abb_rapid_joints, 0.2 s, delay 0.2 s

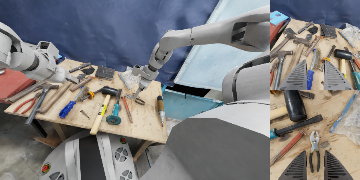R joints 57 -64 -151 -109 85 -52 10, 300 -337 48, 10 9 -99, 67 -75 0, 59. L joints -9 63 88 -133 -129 28 55, 369 41 160, 50 -32 -80, -37 -92 14, 59. Base. Head -27 47. Camera -114 -3 578, 59 -44 -68, -40 -89 23
T_ROB_R: MoveAbsJ [57.2,-64.3,-151.4,-109.1,85.3,-51.6,10.1], vmax, fine, tool0;
T_ROB_R: g_MoveTo 59.1;
T_ROB_L: MoveAbsJ [-9.3,63.2,87.7,-132.9,-129.2,27.7,55.3], vmax, fine, tool0;
T_ROB_L: g_MoveTo 59.3;
Set_base [0.0,0.0,0.0];
Set_head [-27.4,46.9];

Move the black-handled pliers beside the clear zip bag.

T_ROB_R: MoveAbsJ [56.9,-64.3,-151.2,-108.9,85.3,-51.7,9.9], vmax, fine, tool0;
T_ROB_R: g_MoveTo 60.3;
T_ROB_L: g_MoveTo 60.1;
Set_head [-27.5,46.8];
